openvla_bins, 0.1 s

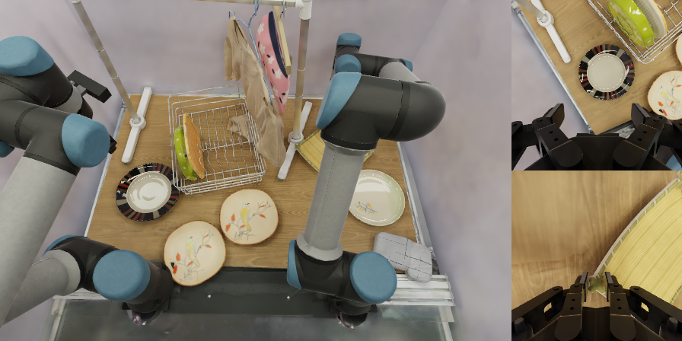R 301 -210 1163, -1 74 67, -6 67 -74, 21. L -398 -74 754, -4 40 92, 86 49 -18, 85. Camera 981, -1 -47 -88

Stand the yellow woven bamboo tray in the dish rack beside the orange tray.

128 126 123 128 128 128 1 128 128 128 128 128 128 255
